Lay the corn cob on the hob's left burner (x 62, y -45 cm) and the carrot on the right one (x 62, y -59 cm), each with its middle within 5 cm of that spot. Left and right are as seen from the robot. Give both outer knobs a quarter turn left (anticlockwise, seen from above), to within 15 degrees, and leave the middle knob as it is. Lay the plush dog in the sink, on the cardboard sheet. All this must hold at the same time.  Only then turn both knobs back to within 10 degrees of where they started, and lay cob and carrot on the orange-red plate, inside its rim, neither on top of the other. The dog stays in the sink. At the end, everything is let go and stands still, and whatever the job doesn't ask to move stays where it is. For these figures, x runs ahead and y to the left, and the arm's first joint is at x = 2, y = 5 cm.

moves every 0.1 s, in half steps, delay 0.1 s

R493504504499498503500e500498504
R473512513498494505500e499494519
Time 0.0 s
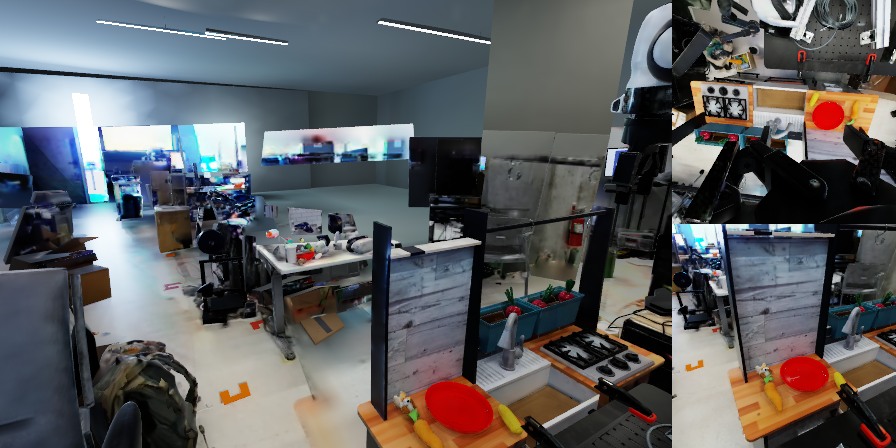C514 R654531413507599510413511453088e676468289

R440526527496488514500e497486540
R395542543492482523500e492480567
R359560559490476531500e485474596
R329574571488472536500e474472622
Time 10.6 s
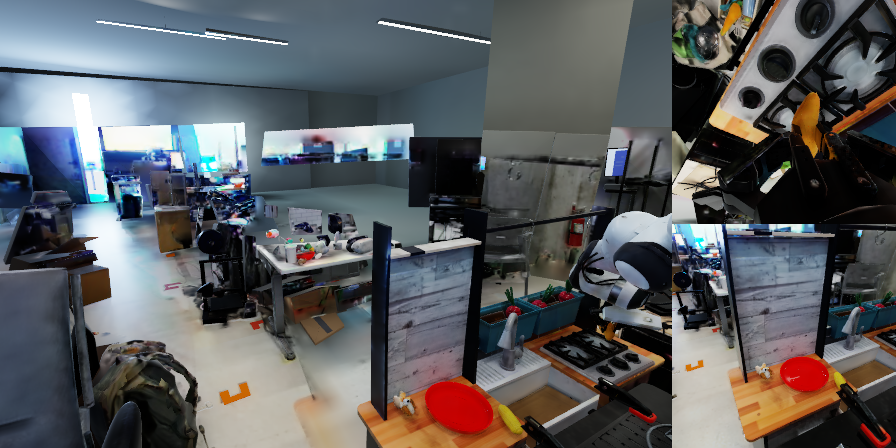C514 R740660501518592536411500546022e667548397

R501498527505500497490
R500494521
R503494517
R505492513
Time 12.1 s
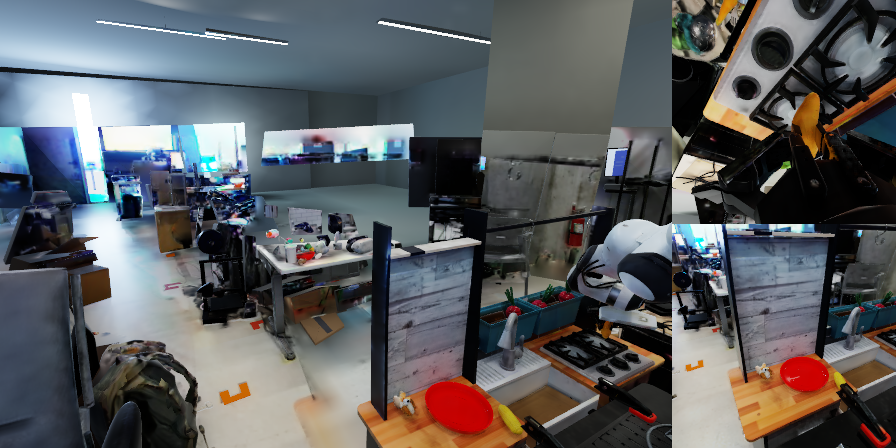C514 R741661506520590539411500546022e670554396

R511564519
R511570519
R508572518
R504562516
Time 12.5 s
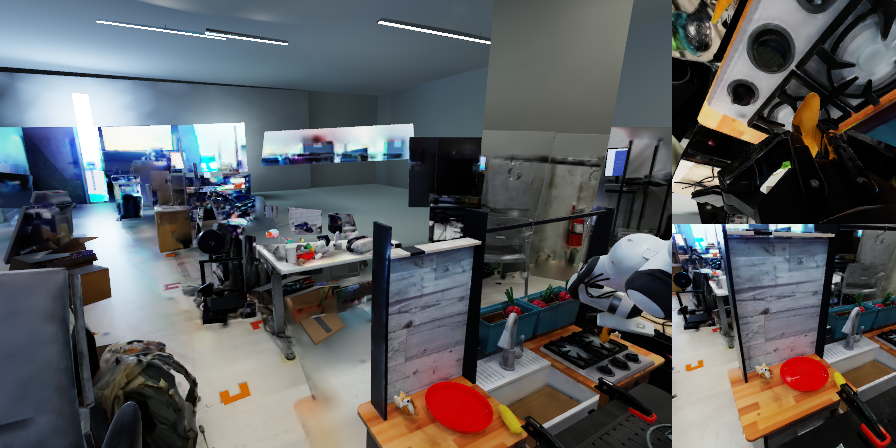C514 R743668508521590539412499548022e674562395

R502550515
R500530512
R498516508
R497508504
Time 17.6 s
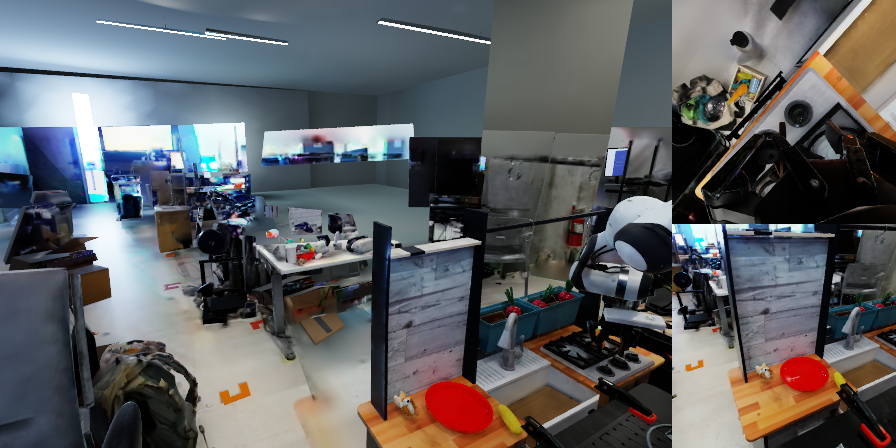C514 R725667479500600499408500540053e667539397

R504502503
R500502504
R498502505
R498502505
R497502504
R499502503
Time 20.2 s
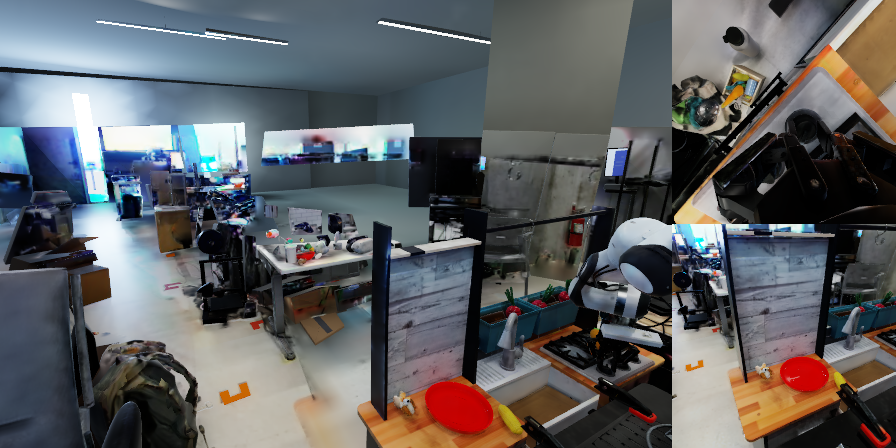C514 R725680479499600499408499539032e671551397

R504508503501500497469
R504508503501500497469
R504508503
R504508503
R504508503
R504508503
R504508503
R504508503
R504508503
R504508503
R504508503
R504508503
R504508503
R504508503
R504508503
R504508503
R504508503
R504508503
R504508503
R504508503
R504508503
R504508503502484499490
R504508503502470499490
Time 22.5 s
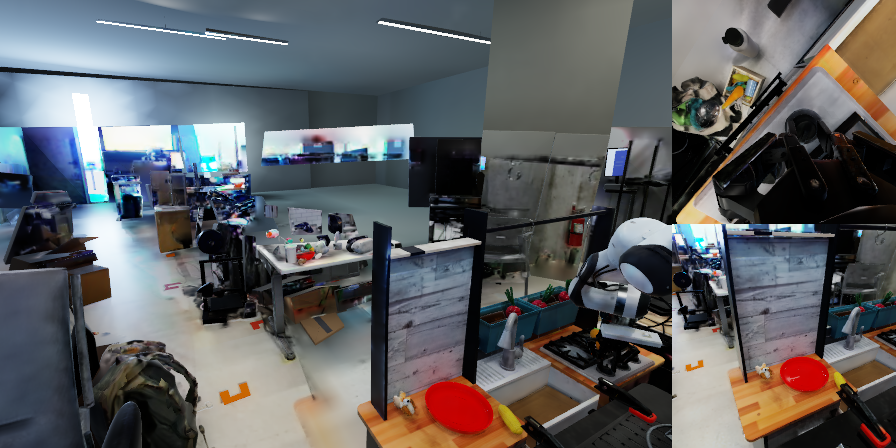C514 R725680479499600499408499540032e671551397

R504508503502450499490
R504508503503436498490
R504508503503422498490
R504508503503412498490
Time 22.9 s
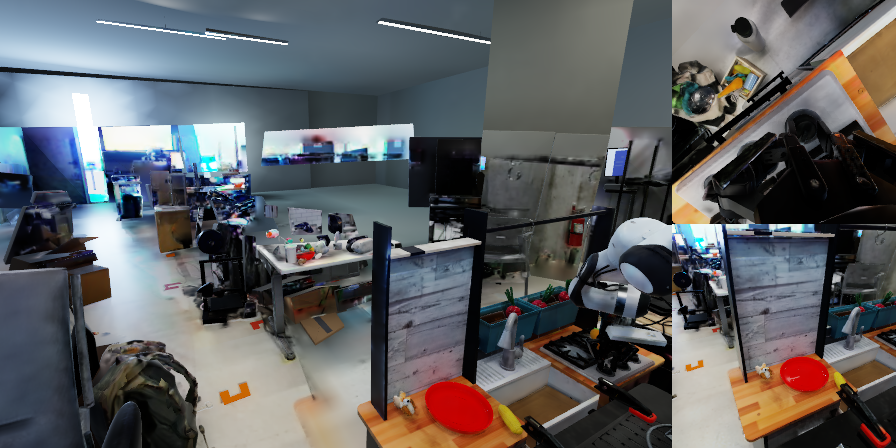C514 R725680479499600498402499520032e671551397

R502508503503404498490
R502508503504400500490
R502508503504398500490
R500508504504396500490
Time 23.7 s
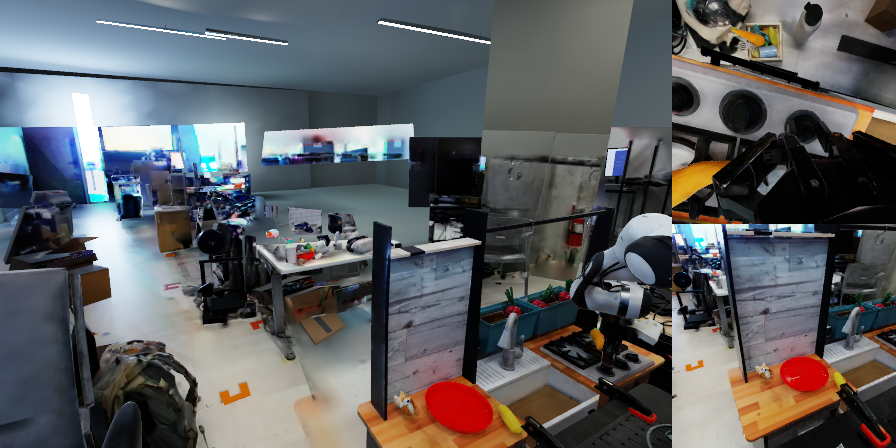C514 R726680479500600497427498432032e675549396

R497508504505424502490
R496508505504434500490
R495508503504456500490
R495508503504472500490
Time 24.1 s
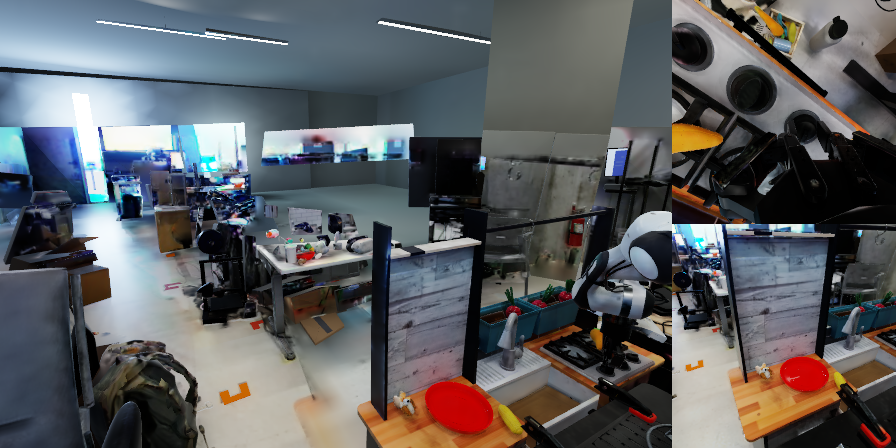C514 R726680479499600497455497411032e677548396

R495508503504484500490
R495508503504488500490
R495508503504490500521
R495508503503492498521
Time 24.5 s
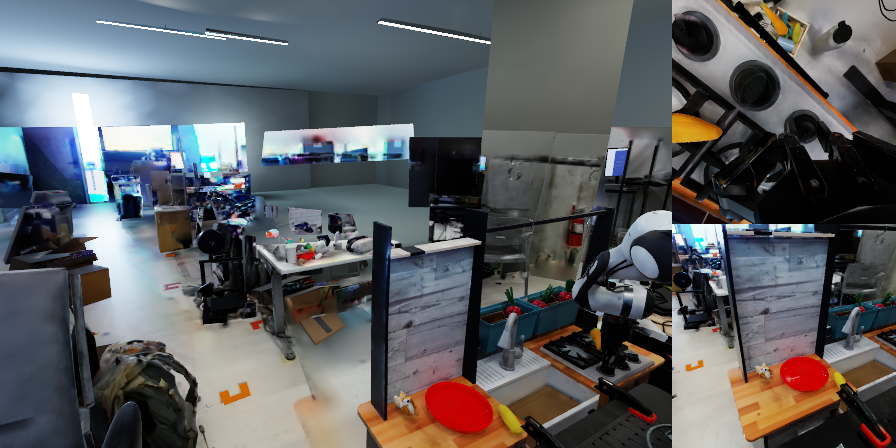C514 R726680479499600498460497408032e677547396

R495508503503492498521
R494506497502492499513
R496498493500494500500
R501492493
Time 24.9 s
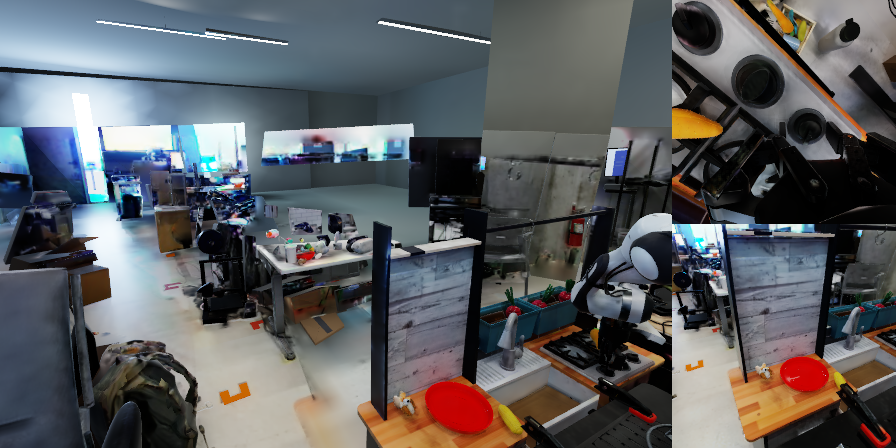C514 R725682480500600501462501408053e678549396

R501490493
R499490494
R496490493
R494490494
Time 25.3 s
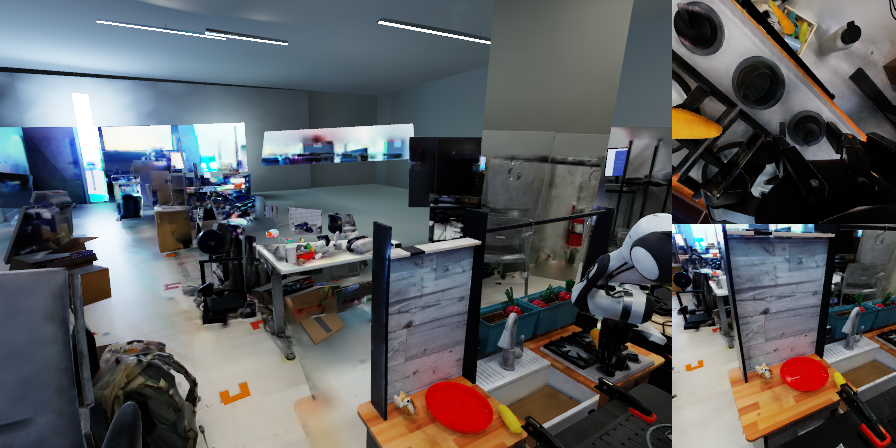C514 R726683480500600501463501407053e678549396

R495492496
R496494497
R498498497
hold
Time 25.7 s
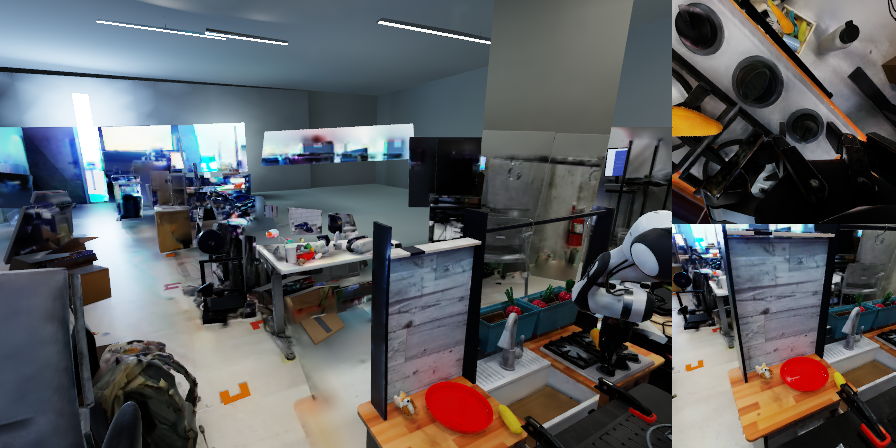C514 R726681480500600500463500407053e678547396

hold
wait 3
R498486501
R498470501
R498432501
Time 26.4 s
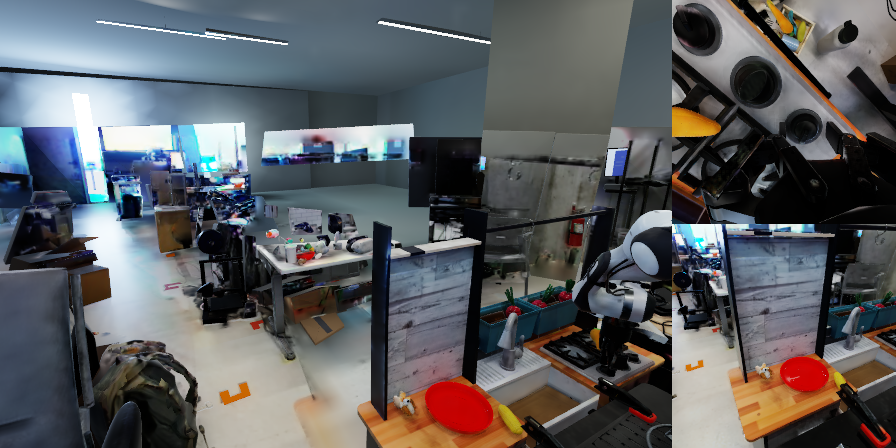C514 R725681479500600500463500407053e678545396

R499400498
R486386492498502501500
R473386485497506504500
R432412472499518507519
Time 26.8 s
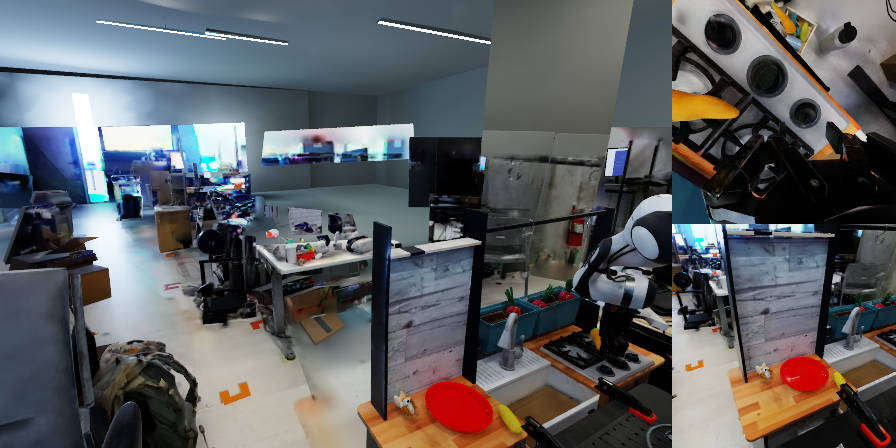C514 R725669482499600502463502407053e676537396

R397436464501528511519
R359456457506542515516
R335464459512550516507
R326466455513552515500
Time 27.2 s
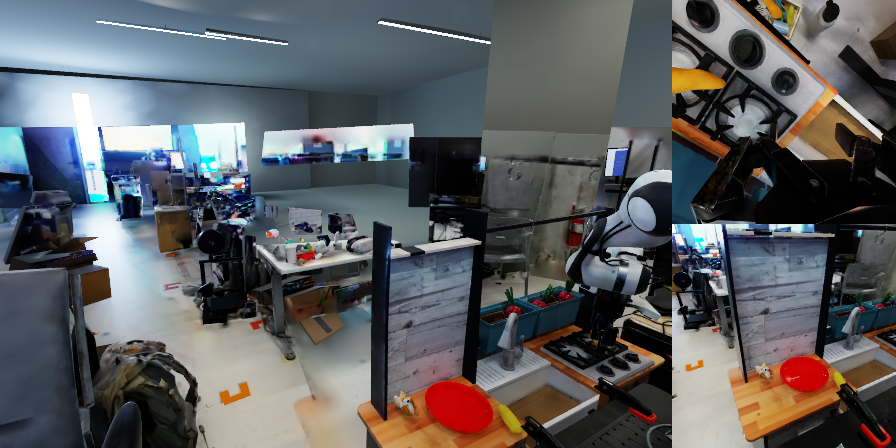C514 R710660479493600503453500412073e669523394

R328464452512552514500
R335464443510548513500e417416459
R342466439508546509500e420424455
R348470434507540505500
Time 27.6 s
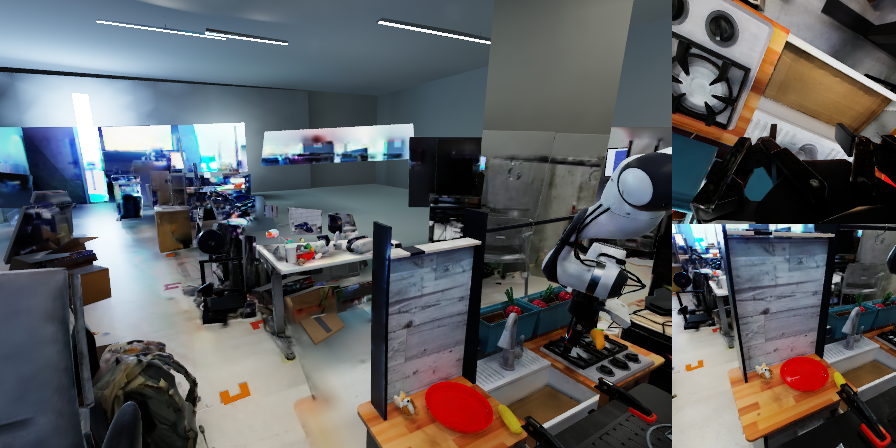C514 R681657473486599510436499423072e657512390

R352476432506536503500
R354482428505528502500
R356486427504524500500
R359492432504520500500
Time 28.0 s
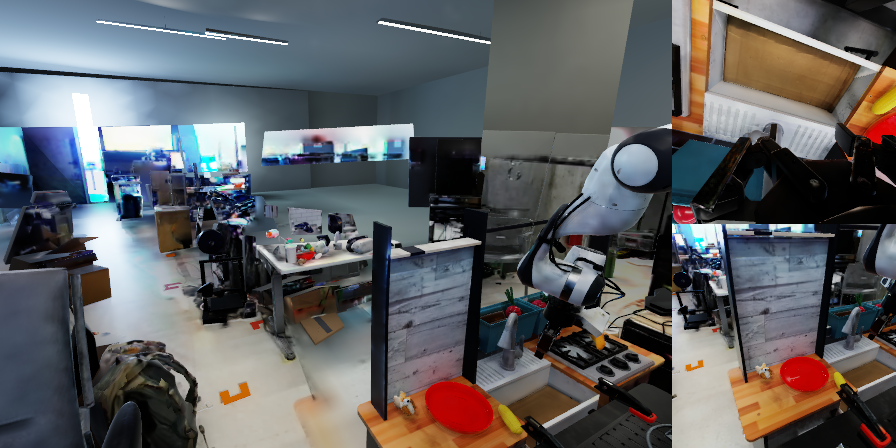C514 R658655464485598513427498431072e647505385

R357496438504518500500
R358502447507516501500
R357506454507512501500
R355512462508510502500e430516473
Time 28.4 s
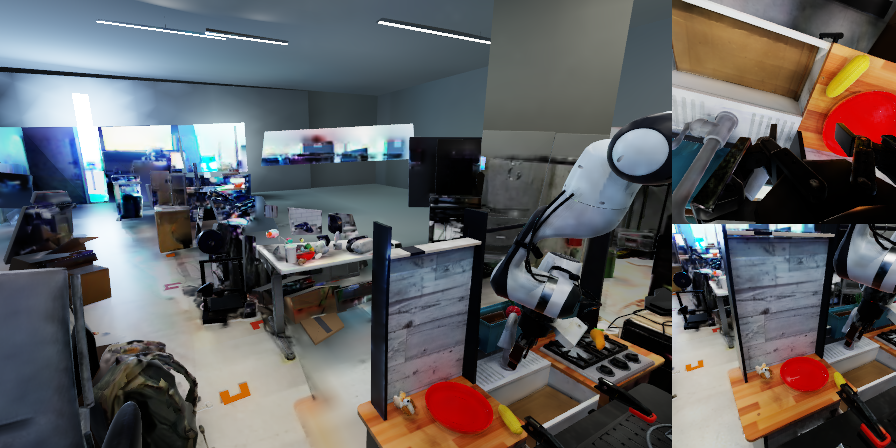C514 R629655452484598515425498434072e636501378

R354518469508508502500
R352524477511506503500
R350534486511504503500
R348542491511504503500
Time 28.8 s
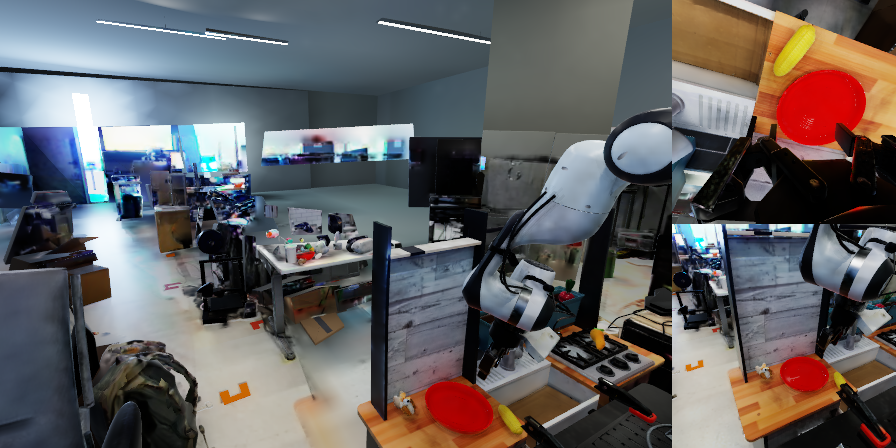C514 R604656443481597517427497432072e626502374

R347550497511504503500
R350552499511504503500
R354552502514504504500
R375548506513506502500
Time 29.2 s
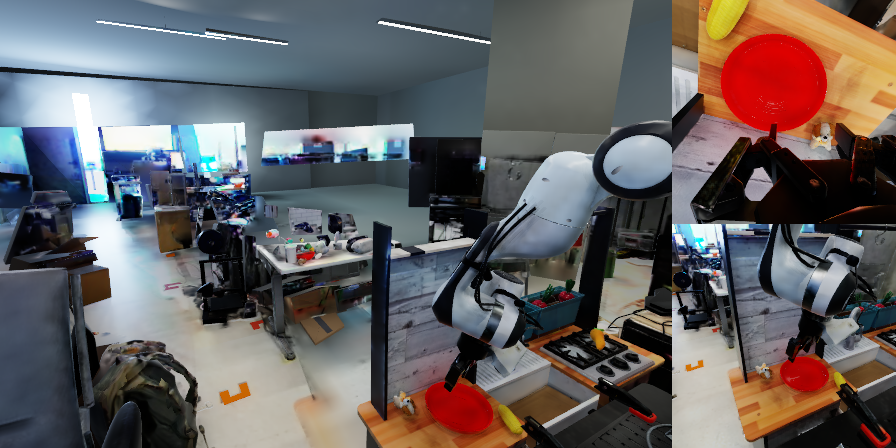C514 R582659437478596518430497429072e618507370

R394544511511508503500e430576473
R426538519510508501500
R451532527509508500500
R477526533507510501500
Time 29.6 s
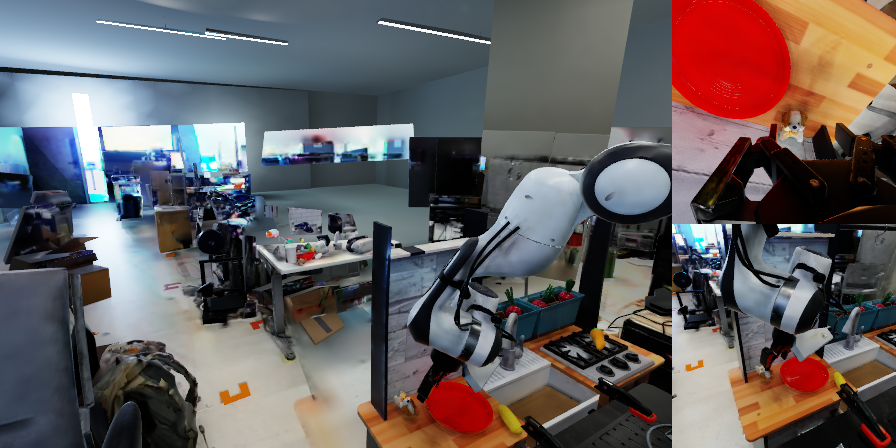C514 R562663433475595520432497427072e608514366

R495520535506512499500
R503518535504512500500
R507516533504510500500
R504516528504510500500
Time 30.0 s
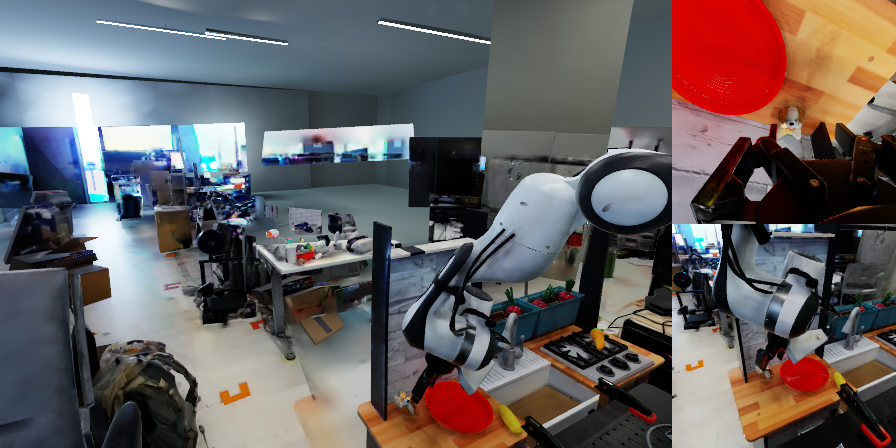C514 R559664434475594521432498427072e606516364

R505516525504510500500
R506516522504508500500
R503512517503506498500
R500506509
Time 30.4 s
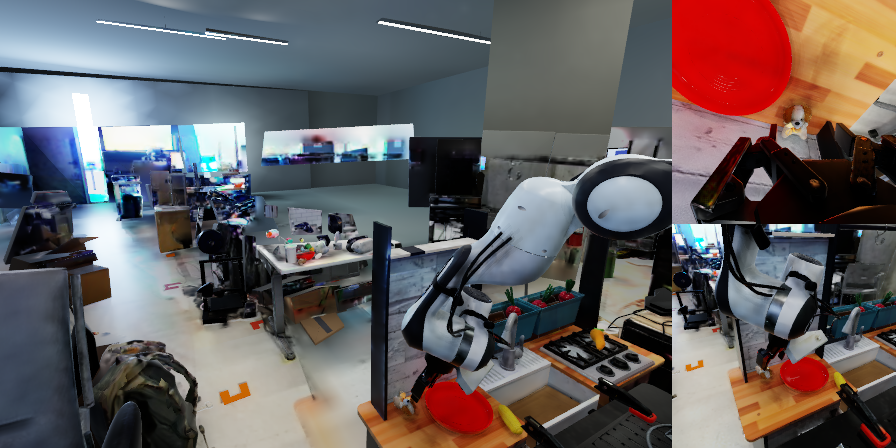C514 R560665436475594523430499429072e605518365

hold
R496498497
R501496497
R504496500e508494507
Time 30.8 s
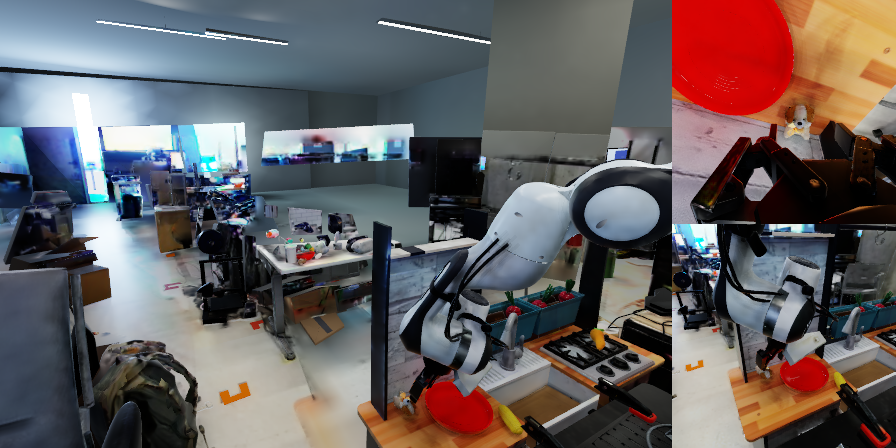C514 R559666437477594524429500430072e604520364

R505496502
R504498500
R503498498
R503498498
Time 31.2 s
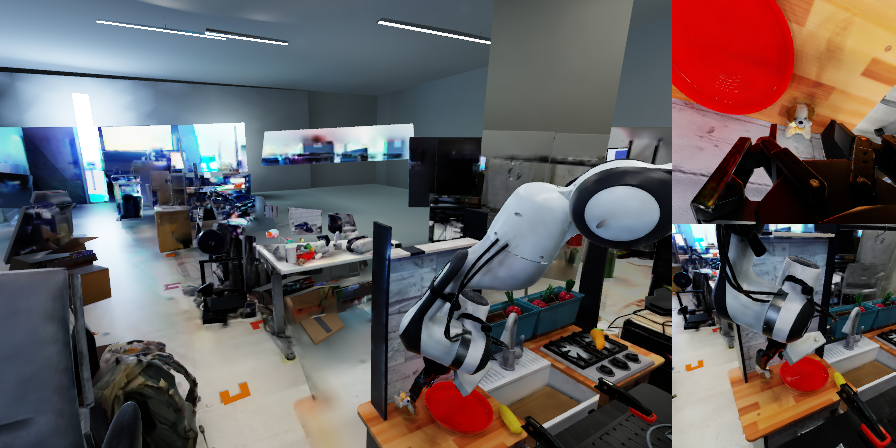C514 R560666437477594525428501430072e604520364

R503498496
R503498494
R501498493
R501496493
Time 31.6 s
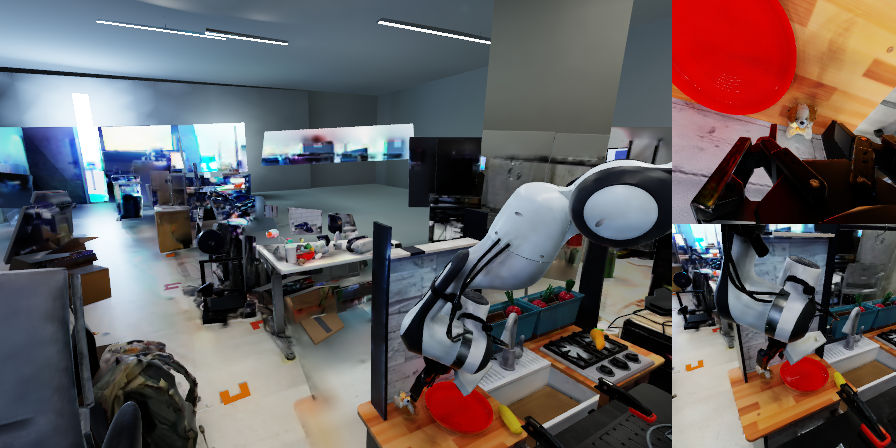C514 R560666438477594524429501430072e604520365

R500494496
R501494497
R499494498
R500496500
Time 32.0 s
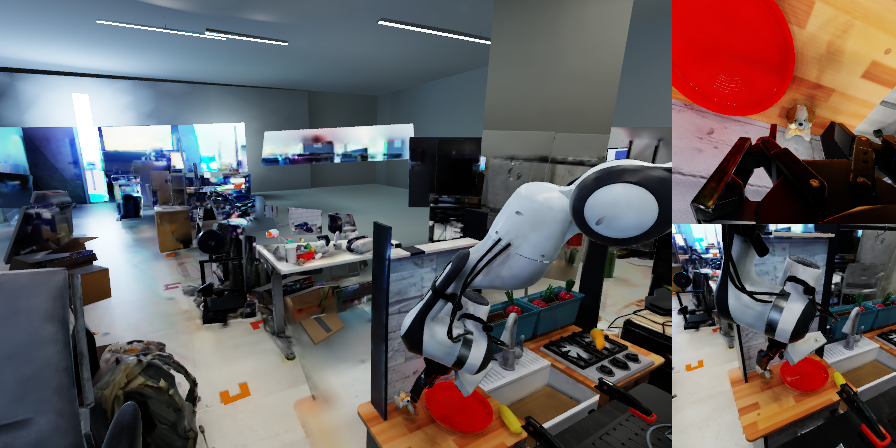C514 R560666437477594524429500430072e605520365

hold
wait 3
R492514507
R485528515
R472554527
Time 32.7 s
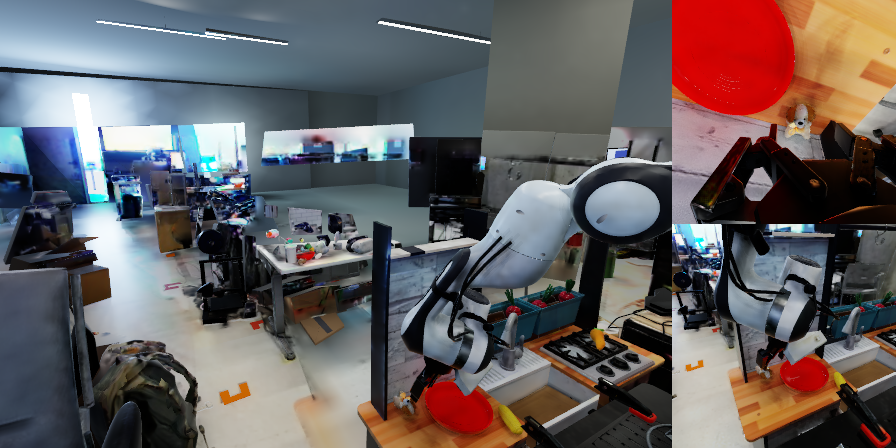C514 R560666437477594524429500430072e605519365

R461580540
R460594543
R462596539
R469588531
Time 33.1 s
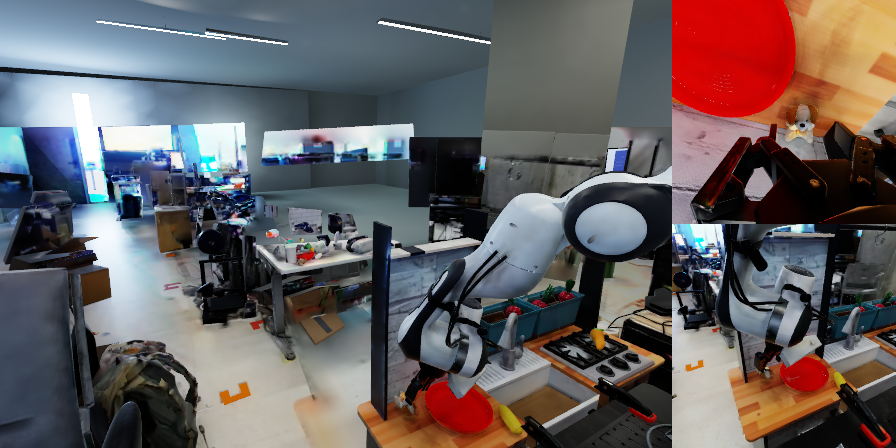C514 R557671439476594523428499430072e603525366

R471576526
R475554521
R478536517
R482524513
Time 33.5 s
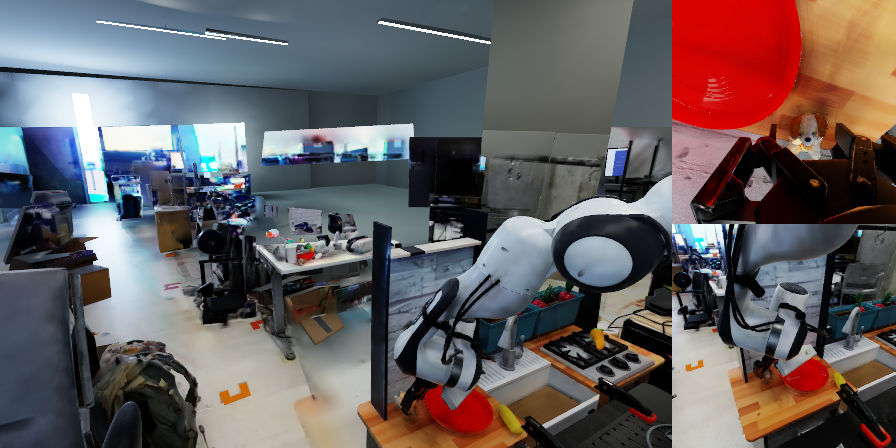C514 R556680442477594524428500431072e601535366

R484516512
R486516508501498502460
R488516507500498500460
R491516505500498500460
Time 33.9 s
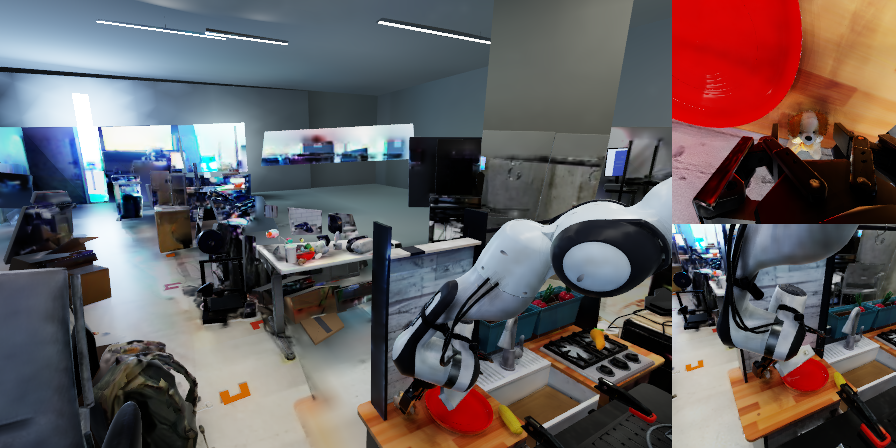C514 R554681443476594524428499430064e601537366

R494514506500498500460
R497508502500500500460
R498504501500500500460
R500500500500500500472
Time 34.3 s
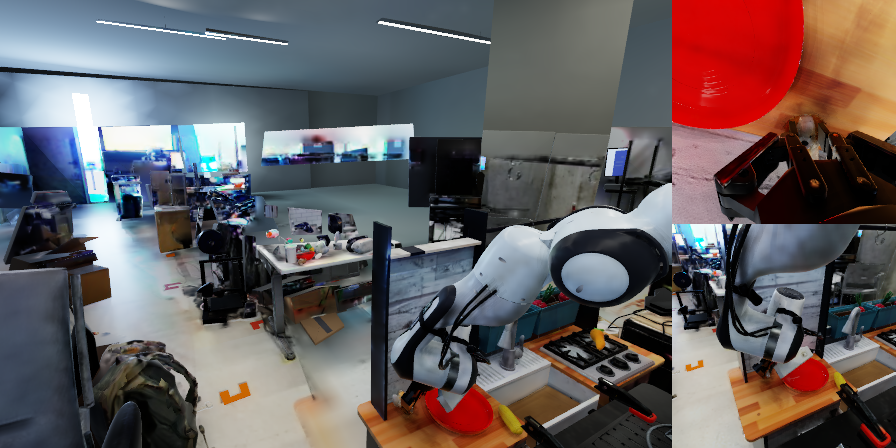C514 R553683443476594524429500430029e600540366

R500498500501500502480
R500496500501502502480
R500496500501502502480
hold
hold
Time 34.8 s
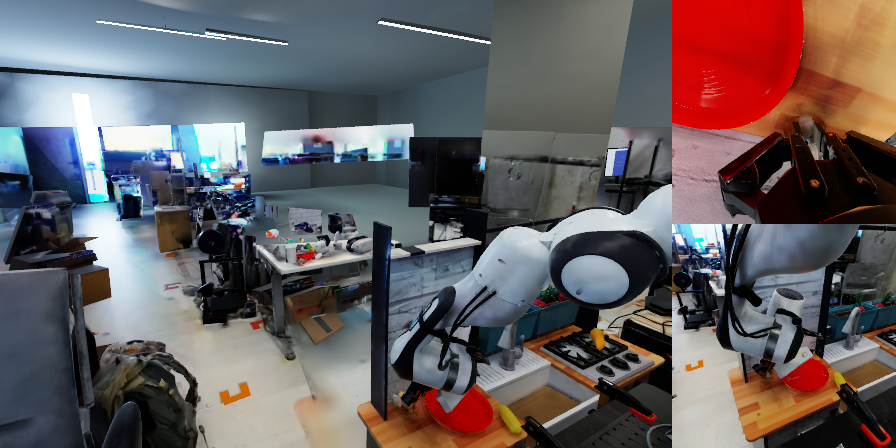C514 R553684443476594524429500430021e600540365

hold
hold
hold
hold
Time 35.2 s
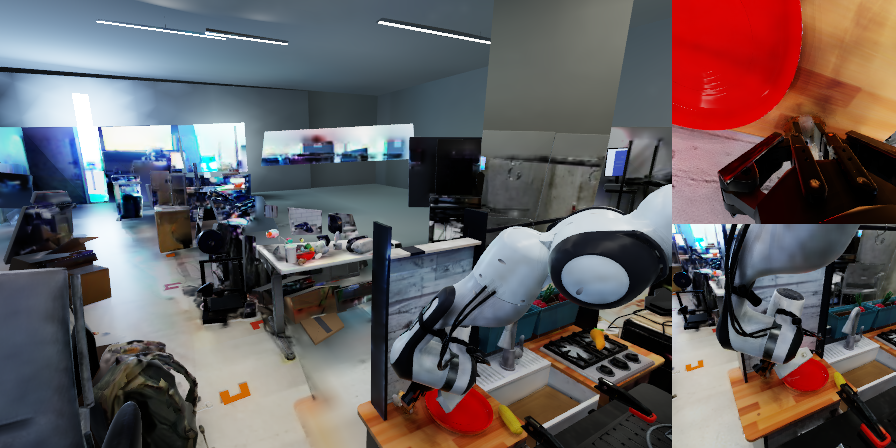C514 R553684443476594524428500430021e600540365

hold
R503498501
R503498501
R503498501
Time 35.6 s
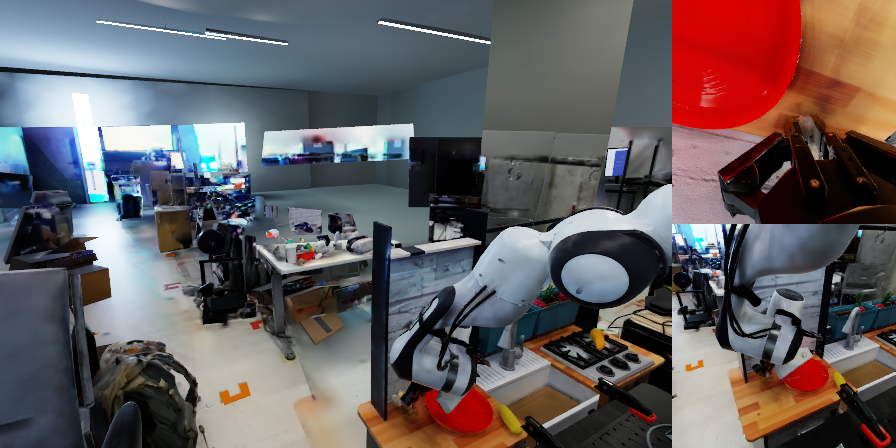C514 R553684443476594525429500430021e600540365

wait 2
R505484497
R506470494
R516438488
R527408483
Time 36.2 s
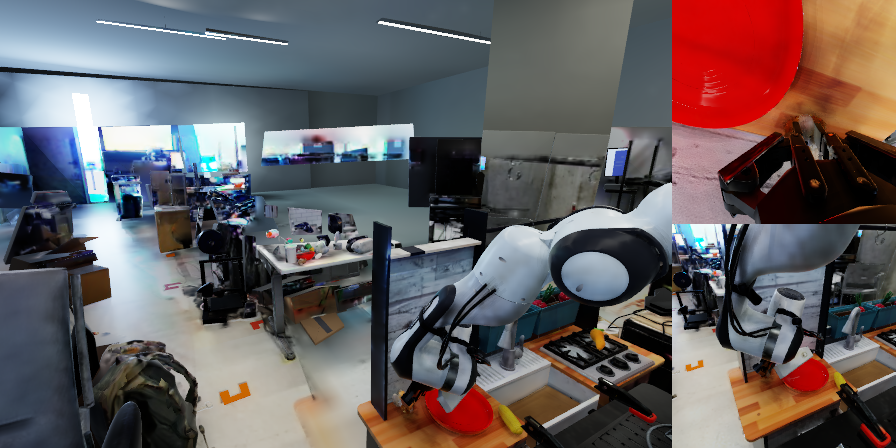C514 R553683444476594525429500430021e601540366

R554400481496500497490
R580402483494502497490
R620430490490504494490
R653456495486506492490
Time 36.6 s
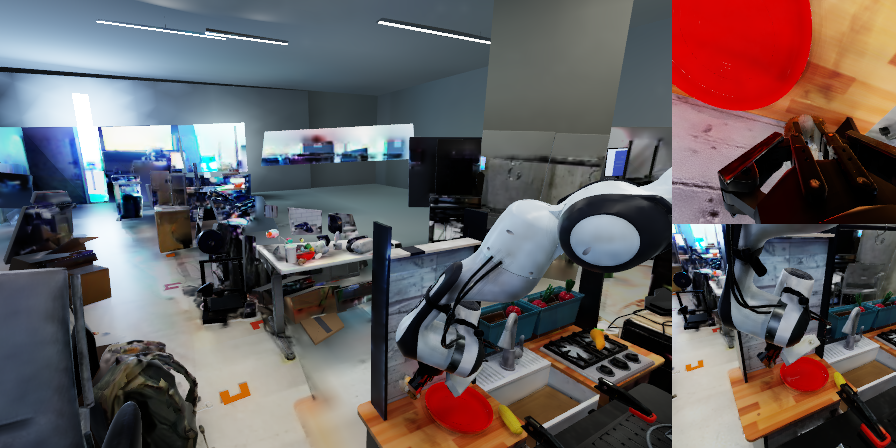C514 R559671445477594526428501431021e604527367

R671476498483506491490
R676486500482508492490
R674488499483506494490
R668488502483506494490
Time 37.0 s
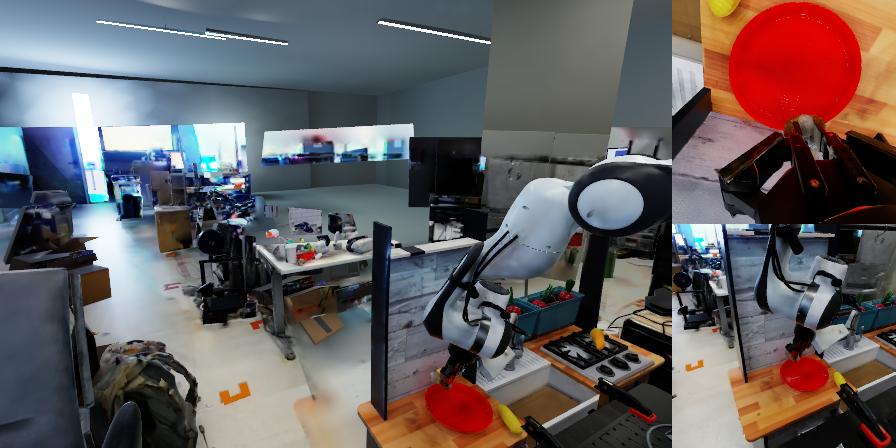C514 R585667448483596523425502434021e613518372

R667486503483506494490e549458518
R665484504483508494490
R663484505483508494490
R661484506483508494490
